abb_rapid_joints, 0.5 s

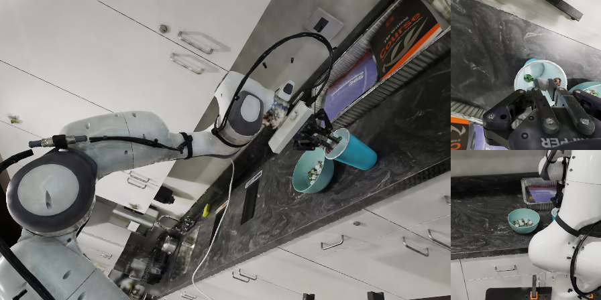R joints -16 23 9 -119 -5 142 -29, 582 -74 135, -1 1 -100, -40 92 1, 21. Camera 73 -539 541, 57 80 -21, 24 -40 -88
MoveAbsJ [-16.2,22.9,8.9,-119.2,-4.6,141.7,-29.4], vmax, fine, tool0;
g_MoveTo 20.6;

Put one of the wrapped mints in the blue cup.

MoveAbsJ [-14.9,27.8,7.7,-117.9,-5.5,145.8,-28.4], vmax, fine, tool0;
g_MoveTo 0.0;
